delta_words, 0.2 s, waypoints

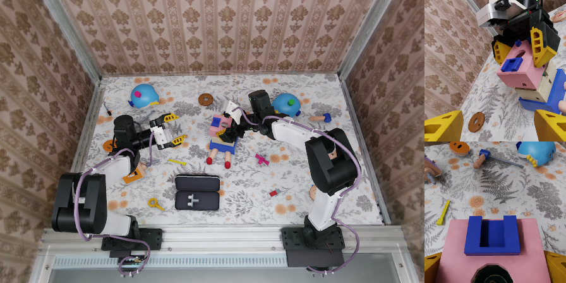R 12 821 530, -84 49 22, 25 0 97, 70. L -134 763 488, 88 14 45, 30 57 -77, 56. Camera 958, -2 87 49, 100 3 0

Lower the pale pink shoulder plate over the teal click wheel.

R right 0 tipaway 0 close 41 L left 8 down 13 near 19 tipnear 17 ccw 2 tipright 4 open 1
